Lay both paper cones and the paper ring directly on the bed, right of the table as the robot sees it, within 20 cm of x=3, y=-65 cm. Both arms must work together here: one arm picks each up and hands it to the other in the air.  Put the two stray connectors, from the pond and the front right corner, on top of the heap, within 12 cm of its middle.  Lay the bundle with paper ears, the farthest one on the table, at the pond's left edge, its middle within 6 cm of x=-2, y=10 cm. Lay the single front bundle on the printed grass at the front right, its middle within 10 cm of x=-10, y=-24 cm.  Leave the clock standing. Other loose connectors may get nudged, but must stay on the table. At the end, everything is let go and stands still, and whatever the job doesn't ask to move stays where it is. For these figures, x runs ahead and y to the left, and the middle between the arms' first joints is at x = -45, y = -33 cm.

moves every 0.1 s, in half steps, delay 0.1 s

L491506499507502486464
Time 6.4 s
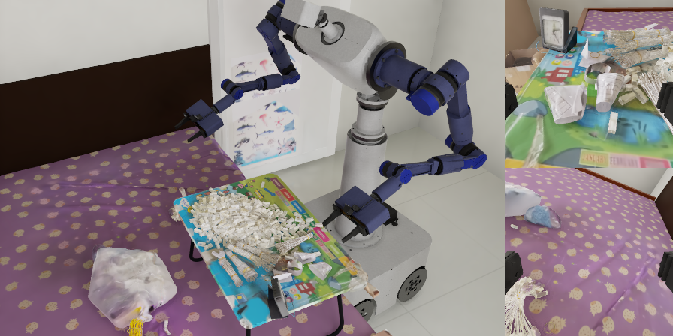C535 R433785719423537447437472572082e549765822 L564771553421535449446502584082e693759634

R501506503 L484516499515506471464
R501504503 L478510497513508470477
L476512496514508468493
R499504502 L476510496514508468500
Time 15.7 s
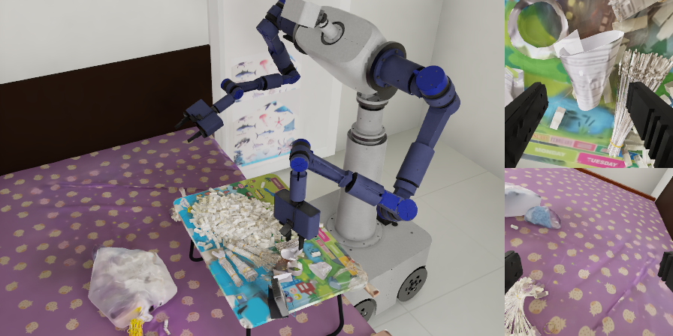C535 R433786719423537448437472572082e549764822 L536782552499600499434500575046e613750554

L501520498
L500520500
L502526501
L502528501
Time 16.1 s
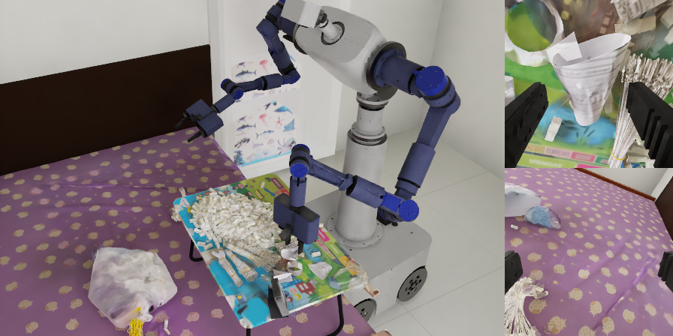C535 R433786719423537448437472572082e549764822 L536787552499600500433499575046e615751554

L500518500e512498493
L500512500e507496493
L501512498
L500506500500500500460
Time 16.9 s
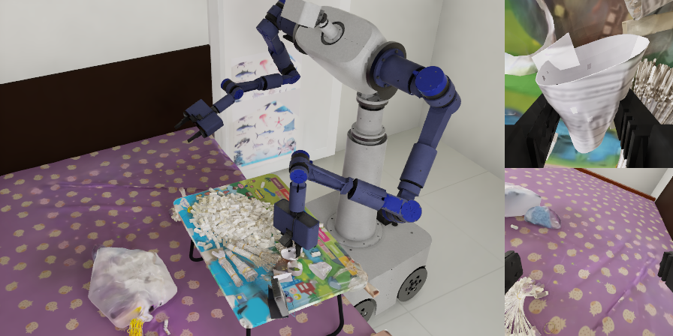C535 R433786719423537448437472572082e549764822 L536791552499600500434499575027e616751554

L500500500500500500474
L501478498
L500458500
L488446514
L480440530
L484462520
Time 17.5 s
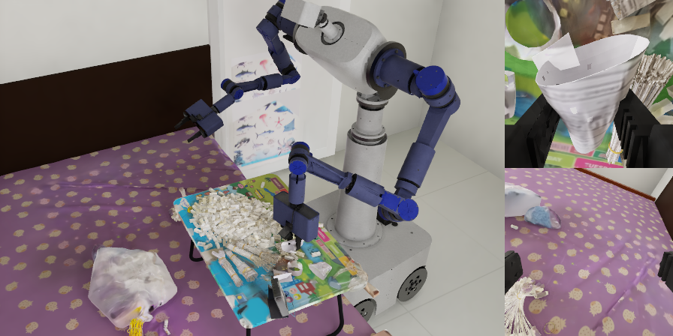C535 R433786719423537448437472572082e549764822 L535781554500600500433500575027e612749553

L494490505
hold
hold
R510486482498492499500 L491486513507502504490
R520472463494486498500 L481474528515504510490
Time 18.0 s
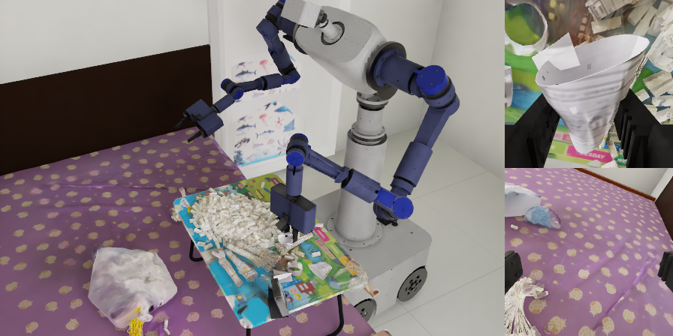C535 R434785719425538446435472571082e545764824 L533778556499600502434497575027e609748554

R531454444491478496500 L471462543523504516490
R540442430489470495500 L463450555529506517490
R542438427489468498500 L460446560531506519490e486494500
R542440427491470496500 L461446558531506521490e488494499
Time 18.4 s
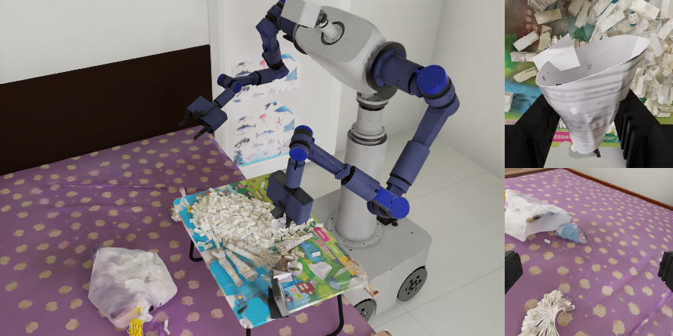C535 R442774705438535429422480559082e531761830 L526769568486596523439474575027e606749556

R541440426489470495500 L461444558531506521490
R541438426488470497500 L461444558531506519490
R542438427488470497500 L461446561531506519490
R542438427488470497500 L462446559530506520490
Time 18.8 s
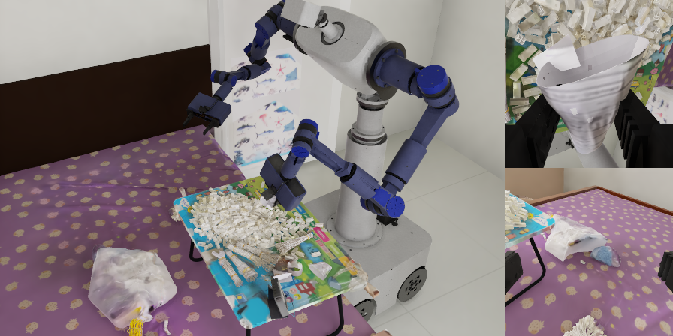C535 R451760688457530414409488541082e510757832 L517757580474585545448448568027e603749559

R542438427489470495500 L461446558530506520490
R541438426489468495500 L461444558533506520490
R541436426488468497500 L462444559533506520490
R541438426488470497500e421484449 L462444559533506520490
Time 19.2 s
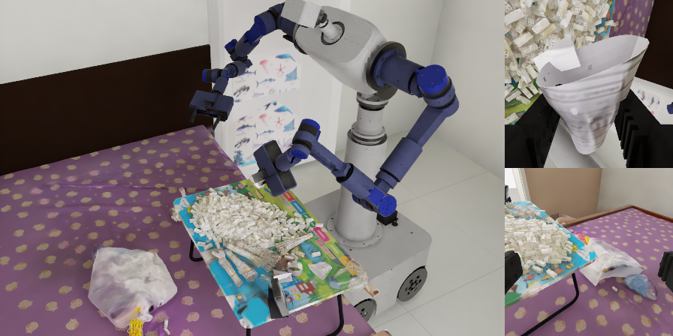C535 R461747673480523405402493519082e489752826 L509744592464567565460426555027e598751565

R541436426488470497500e429490440 L462446559531506519490
R543436425489470495500 L461444558531506519490
R541432426489470495500 L461444558531506521490
R542434427487470494500 L462444559533506520490
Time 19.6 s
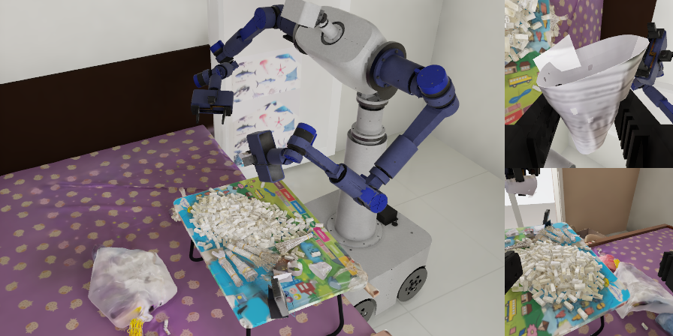C535 R470735657503515401400497497082e476750812 L500732605459544580476410537027e593753573

R543434425487470494500 L463446557531506519490
R545436427489470495500 L463444557531506519490
R544436428487470494500 L463444557531506519490
R544434428487470494500 L462444559531506519490
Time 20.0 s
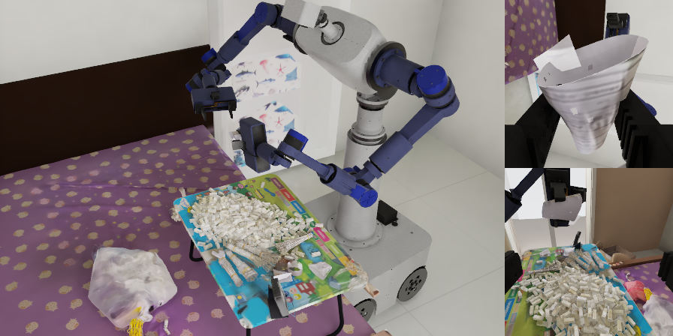C535 R479721641525506403403499474082e470752792 L492720617459518589491402515027e588754583

R535446441491476496500 L470456547526504515490
R528460456492480497500 L478466536521502512490
R516478477497490498500e506506456 L489482519510502507490
R506492495 L498496506
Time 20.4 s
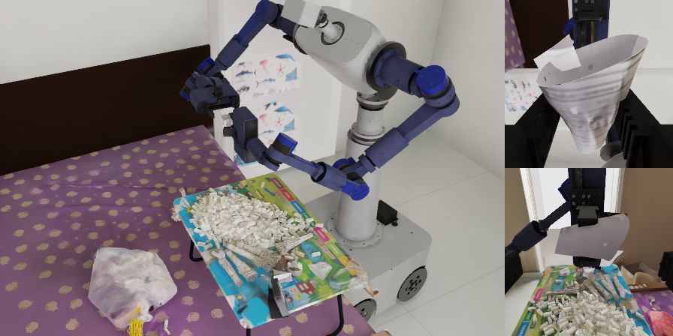C535 R485713632539500408408500461082e469753776 L487713626460501592500400500027e585754590

hold
hold
hold
R503502488
R507504476
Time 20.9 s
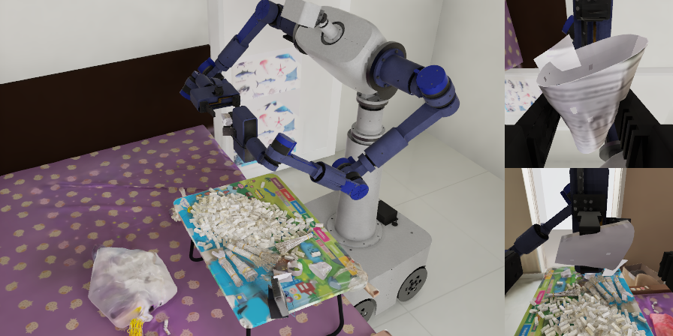C535 R485713631539500408408500461082e469754774 L487713626460501592500400500027e585754591

R509504472498498499500
R506500480
R507500483
R509500480
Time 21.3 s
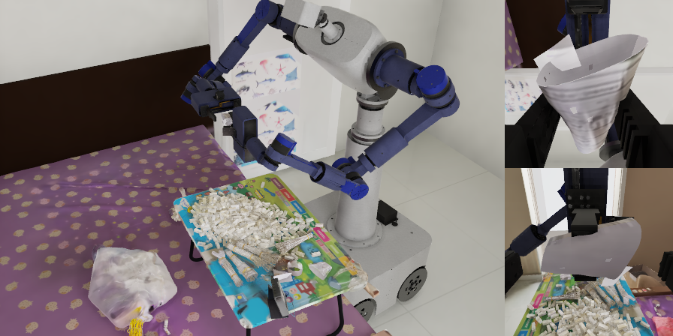C535 R486713626540500408408501460082e471754769 L487713626460501592500400500027e585754591

R509500480
R508498481
R506498487
R503500495500500500460
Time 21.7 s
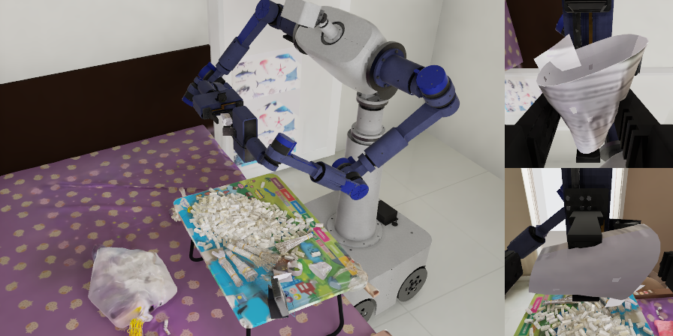C535 R488713623540500408408500460082e471754766 L487713626460501592500400500027e585754591

R501500498500500500460
R500500500500500500460
R498500499500500500460
R498500499500500500460
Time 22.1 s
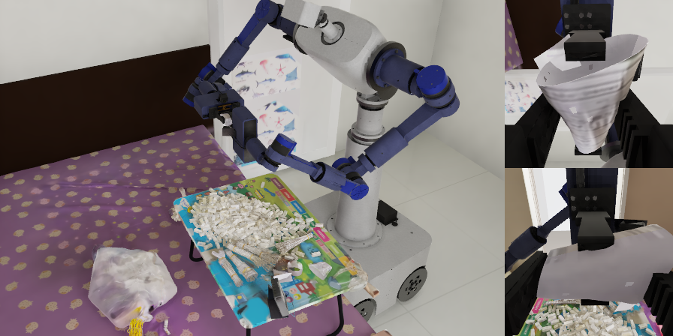C535 R489714622540500408408501460049e471754765 L487713625460500592500400500027e585754591

R500500500500500500460
R498500499500502500460
L500500500500500500540
L500500500500500500540
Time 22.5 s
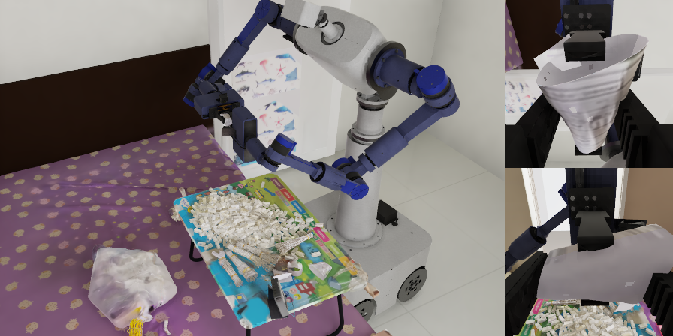C535 R488713622539500408408501461049e471754765 L487713625460500592500400500034e585754591

L498500499500500500535
L498500499500500500519
hold
hold
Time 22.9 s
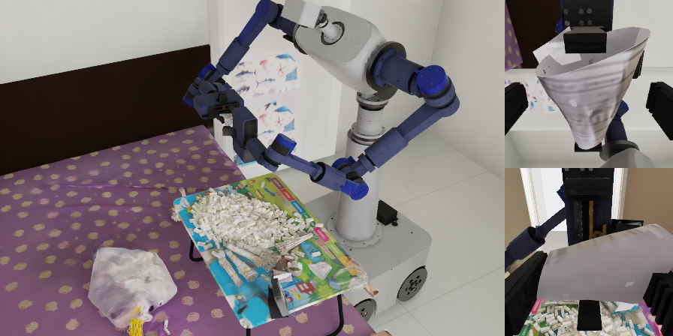C535 R488713622539500408408501461049e471754766 L487713625460500592500400500070e585754590

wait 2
R489482527 L511482476
R478464550 L521464451
R485478533 L512476467
R497496508e504504501 L503494492
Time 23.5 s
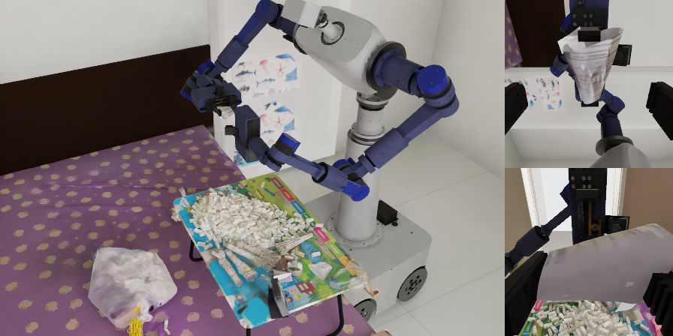C535 R485709628539499408408500461049e469753769 L490708619460500592501400501070e584753587

Re507506493
hold
R491518499504500505490e499498502
R472572495517502514490e493494507
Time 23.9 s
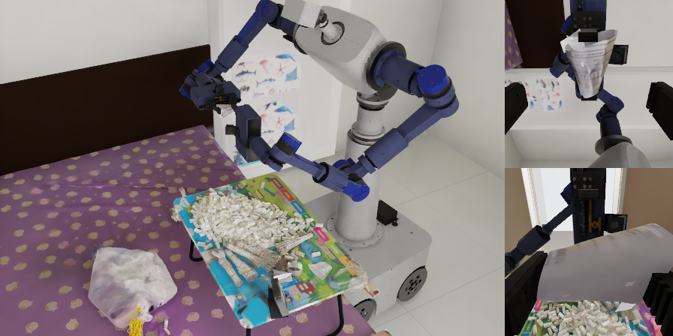C535 R485710628539501408408500461049e468752770 L490708619460500592500400501070e584753586

R442642500534504525490e485488514
R408704518551506535490e479482524
R377748549567508540490e475478529
R350766596576508542490e473474533
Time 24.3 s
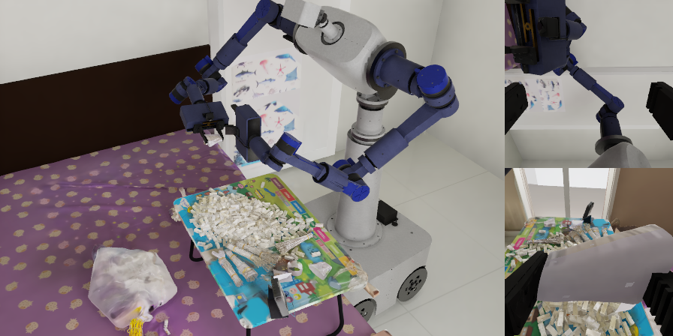C535 R466752633530543415408491463049e465749774 L490708619460500592500400501070e584753586

R330766651585508538490e471470536
R400648601551506520490e484482520
R403624625549506516490e485482522
R358668709576508523490e480474530
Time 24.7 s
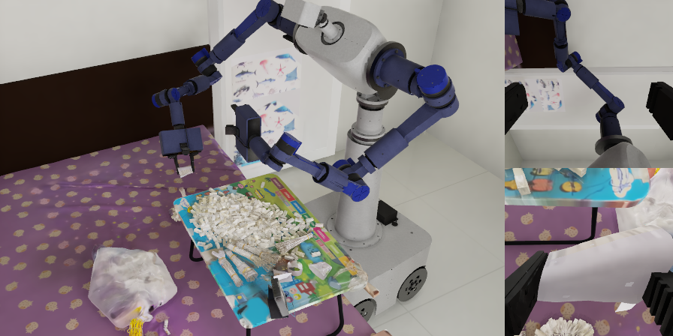C535 R438793660513583445408489462048e460744781 L490708619460500592500400501070e584753586

R354648744581512519490e479472531
R390598723569512513490e483476525
R421556676552510509490e488482521
R456528611531506504490e492488512
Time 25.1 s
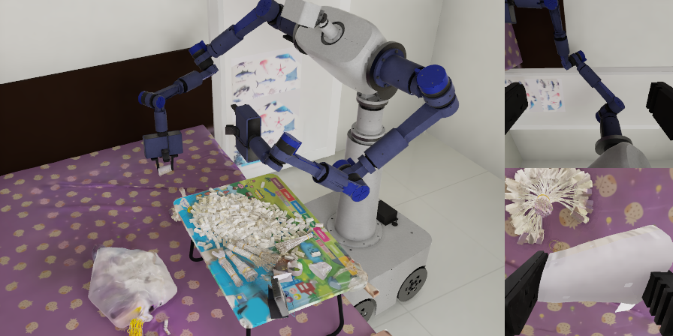C535 R413818707500600495406499467048e457740786 L490708619460500592500400501070e584753586

R484508538512502501490e498496503
R499500504
R501500498
hold
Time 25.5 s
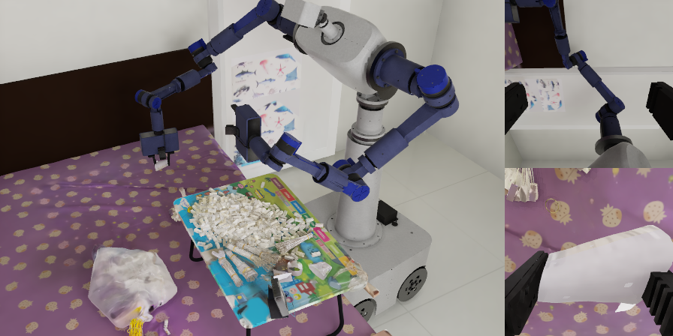C535 R411819713500600500405500467048e456739786 L490708619460500592500400501070e584753586

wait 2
R495516497e503506495
R483558493497502501490e512518479
R477608494e523532462
R486642503e530540448
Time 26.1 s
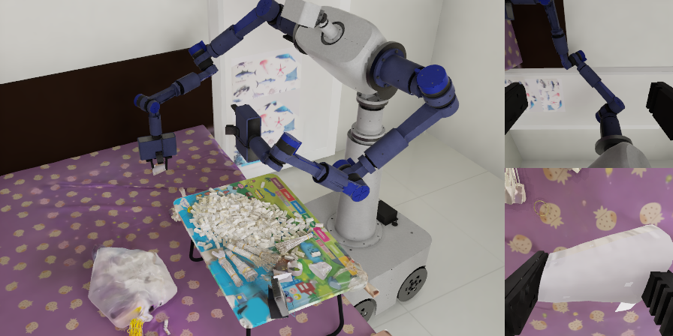C535 R407831712499600499405499468048e458742781 L490708619460500592500400501070e584753586

R504650512e536540447
R516632518503500499490e533534455
R520584513e520520470
R512532503e508508488
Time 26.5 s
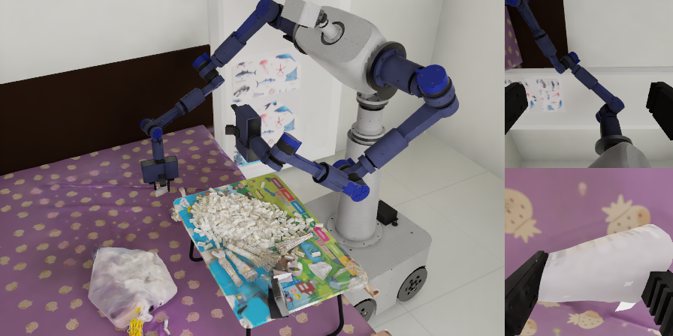C535 R409858715500600500405500468048e464748773 L490708619460500592500400501070e584753586

R503506499
hold
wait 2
R500512500
R500524500
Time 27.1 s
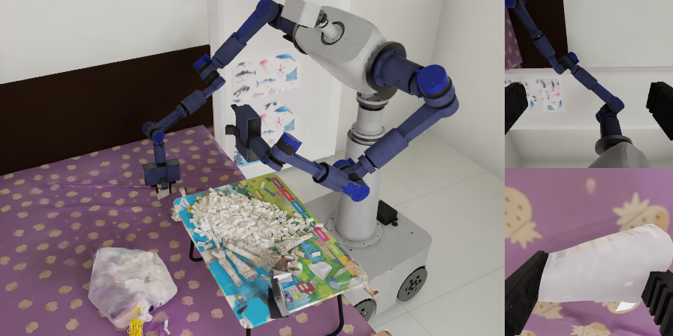C535 R409860715499600500405499468048e465749771 L490708619460500592500400501070e584753586

R501528498500498500490
R501516498
R500504500500500500520
R500500500500500500520
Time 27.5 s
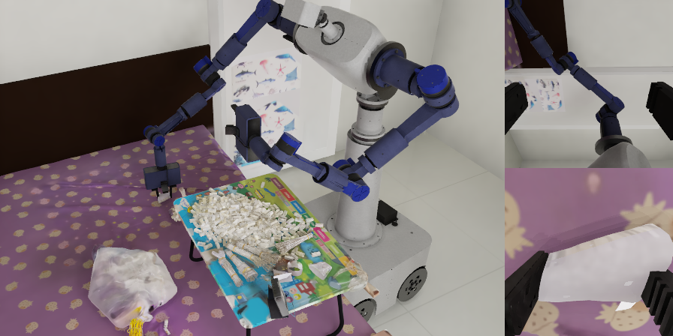C535 R409863715499600500406500467052e465749769 L490708619460500592500400501070e584753586

R500500500500500500515
hold
hold
hold
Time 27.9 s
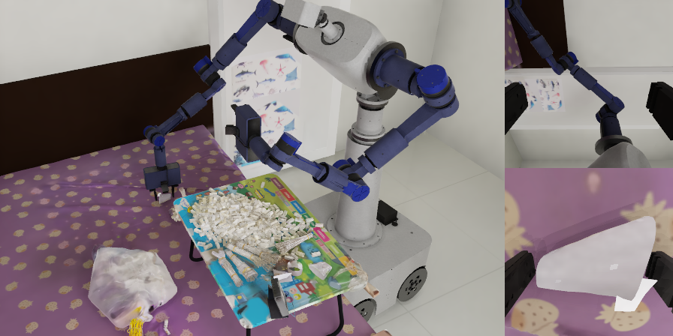C535 R409863715499600500406500467067e465749770 L490708619460500592500400501070e584753586

R500480500
R500462500
R499434504
R498408503
R499404502
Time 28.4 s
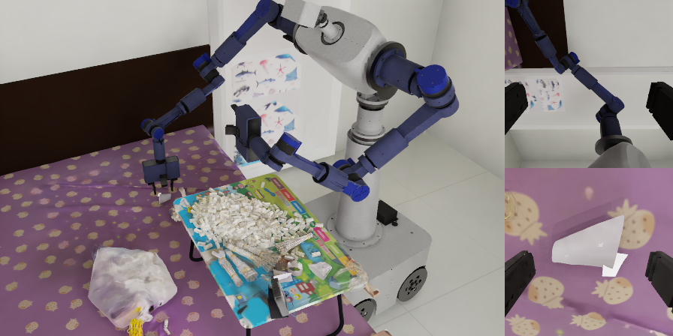C535 R409849714499600500406499467067e463747777 L490708619460500592500400501070e584753586

R502402497
R513404487486498493515
R517406478470498487515
R524412472466500486506
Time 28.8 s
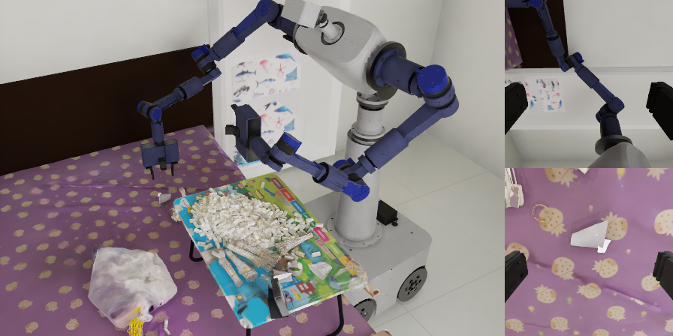C535 R412828711504599489406500466081e460744788 L490708619460500592500400501070e584753586

R532418464466500486500
R537420460466500486500
R538420458466498486500
R534430460466498486500
